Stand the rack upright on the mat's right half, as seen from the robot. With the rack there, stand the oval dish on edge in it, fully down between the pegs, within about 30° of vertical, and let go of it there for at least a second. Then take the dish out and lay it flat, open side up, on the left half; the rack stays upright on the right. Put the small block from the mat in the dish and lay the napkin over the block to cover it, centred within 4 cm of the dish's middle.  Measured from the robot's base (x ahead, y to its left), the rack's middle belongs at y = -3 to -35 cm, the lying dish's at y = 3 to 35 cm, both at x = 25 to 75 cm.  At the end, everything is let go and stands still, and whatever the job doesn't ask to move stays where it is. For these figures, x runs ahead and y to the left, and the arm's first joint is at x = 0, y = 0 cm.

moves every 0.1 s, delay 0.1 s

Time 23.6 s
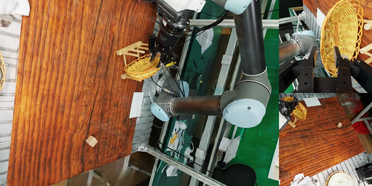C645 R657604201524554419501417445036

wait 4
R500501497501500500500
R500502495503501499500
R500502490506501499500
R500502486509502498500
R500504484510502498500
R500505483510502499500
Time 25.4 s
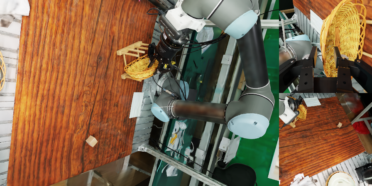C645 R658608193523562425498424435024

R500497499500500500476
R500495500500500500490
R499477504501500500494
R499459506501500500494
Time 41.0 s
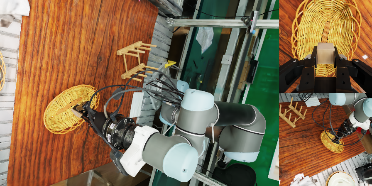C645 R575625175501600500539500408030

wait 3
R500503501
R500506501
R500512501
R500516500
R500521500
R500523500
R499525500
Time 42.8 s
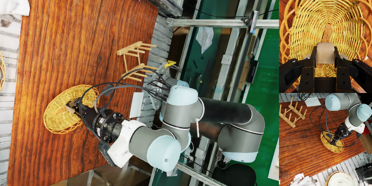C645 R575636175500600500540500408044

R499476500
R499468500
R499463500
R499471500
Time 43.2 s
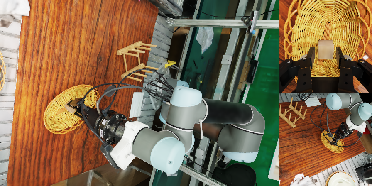C645 R576631175501600500539500408043

R499480500
R499489500
R499494500
R499497500
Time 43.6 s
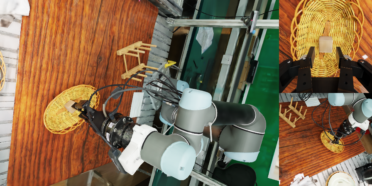C645 R576626175501600500539500408043

hold
hold
hold
R500502500
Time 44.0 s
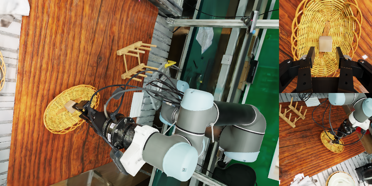C645 R575626175500600500539500408043

R500502500
R500502500
R501502500
R501502500
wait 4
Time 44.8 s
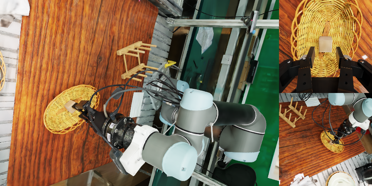C645 R575626175500600500540500408043

R505498497500499500500
R521494490500494500500
R545489479500487499500
R573484466500478499500
R602484453499470499500
R627489444499464498500
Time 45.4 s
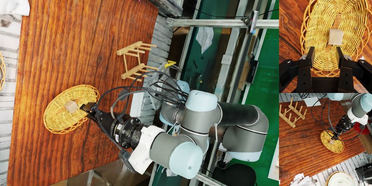C645 R591623168501600500554499416043

R605493454499470499500
R617502451499467499500
R625513449499465499500
R601514459499472499500
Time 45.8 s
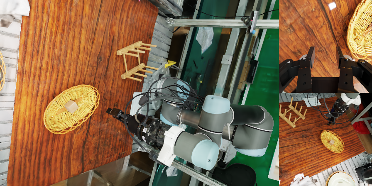C645 R615622157503600499572498431043

R609524457499469499500
R610532459498469499500
R610539460498468498500
R601541465498470499500
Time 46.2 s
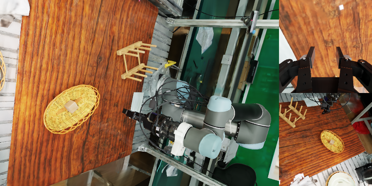C645 R641628146504600499587496452043

R579535473499477499500
R552525482499484499500
R530515489500491500500
R516508495500495500500
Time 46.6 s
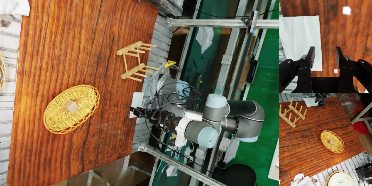C645 R659636139505600498595495469043

R508503498
R504501499
hold
hold
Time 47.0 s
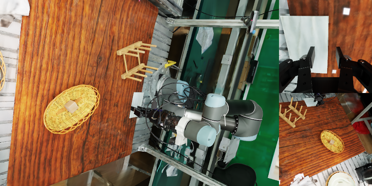C645 R661637138505600498595495471043

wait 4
R499502501
R500503503
R501507505
R502511506
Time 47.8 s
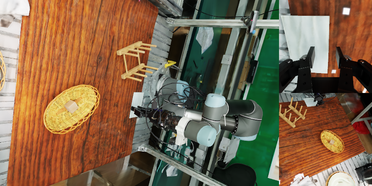C645 R661638139505600499595495471043

R502512506
R501513504
R500510503500501500460
R500508501500501500460
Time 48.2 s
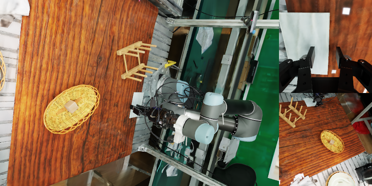C645 R662640140505600499595495471043

R500505501500501500460
R500503501
R500500501500500500468
R500497500500500500482
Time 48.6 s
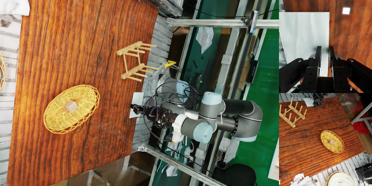C645 R662641140505600499595495470009

R500481500500500500491
R500466500500500500491
R499447500500500500491
R499433500
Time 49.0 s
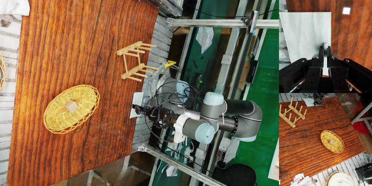C645 R662637140505600498595495470009

R499437500
R500445500
R500462500
R500476500
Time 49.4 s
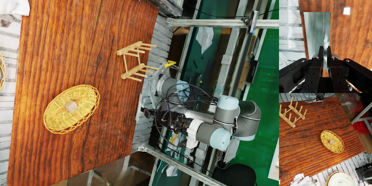C645 R662622140505600498595494470009

R500486500
R499493500
R499496500
hold
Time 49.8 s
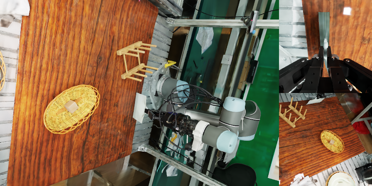C645 R662619140505600499595495470009

hold
R500502500
R500503500
R500503500
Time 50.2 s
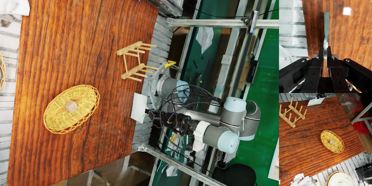C645 R661618140505600498595495470009

R500503500
R501502500
hold
hold
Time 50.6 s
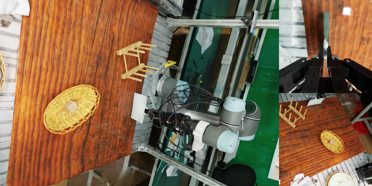C645 R661619140505600498595495470009

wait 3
R497497501500501500491
R486491503500505500491
R471481508500512500491
R451471513500519501491
R431462519500527501491
